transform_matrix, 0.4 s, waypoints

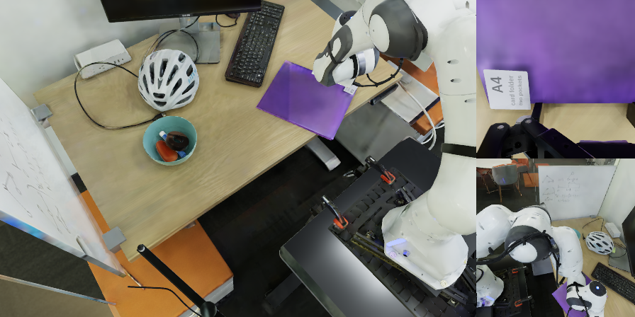R 526 -322 2, 8 -24 -97, 94 35 -1, 88. Camera 121 510 987, 34 -30 -89, -65 -76 1
matrix: -0.340 0.937 0.075 0.526 0.907 0.348 -0.238 -0.322 -0.250 -0.013 -0.968 0.002; gripper: 0.088

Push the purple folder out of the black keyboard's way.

matrix: -0.214 0.975 0.061 0.491 0.942 0.222 -0.252 -0.271 -0.259 0.003 -0.966 0.004
